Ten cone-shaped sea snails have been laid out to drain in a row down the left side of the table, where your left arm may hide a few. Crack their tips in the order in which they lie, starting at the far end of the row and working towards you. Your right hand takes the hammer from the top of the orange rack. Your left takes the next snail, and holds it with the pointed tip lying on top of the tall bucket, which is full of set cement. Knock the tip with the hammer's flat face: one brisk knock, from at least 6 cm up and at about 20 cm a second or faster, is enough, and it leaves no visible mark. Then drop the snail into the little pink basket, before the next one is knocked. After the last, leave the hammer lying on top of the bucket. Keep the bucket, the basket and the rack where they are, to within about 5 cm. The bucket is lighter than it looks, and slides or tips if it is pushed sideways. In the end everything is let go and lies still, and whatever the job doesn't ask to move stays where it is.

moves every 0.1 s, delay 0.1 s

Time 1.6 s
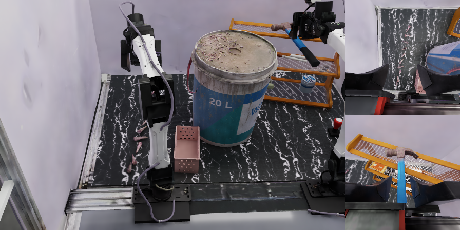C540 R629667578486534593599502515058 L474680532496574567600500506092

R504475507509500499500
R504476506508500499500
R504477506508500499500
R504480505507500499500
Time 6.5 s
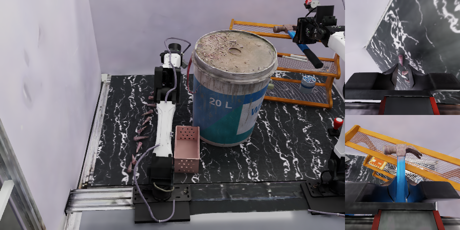C540 R630673577482538591598503518025 L488741587478582553574549454032

R500421492524500502490 L498500500
R500422492524500502490
R500423493524500502490
R500433497522500502490 L498501499
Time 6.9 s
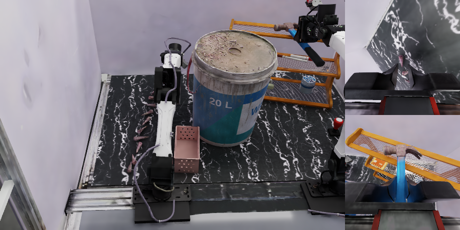C540 R630668575482535592598503518025 L488741587478582553574550454032

R499448503518500501490 L498501498
R499464508514500501490 L499501498
R499478511510500501490 L500501498
R499487510507499500490 L500501498
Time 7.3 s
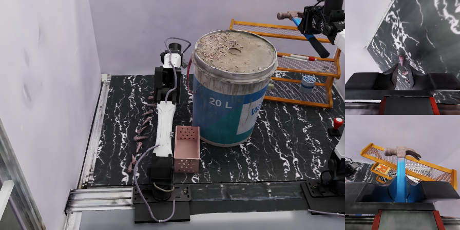C540 R630656573481523595598502519025 L488741587478582553574550454032

R499492508505499500490
R499495507
R499500506
R500504505
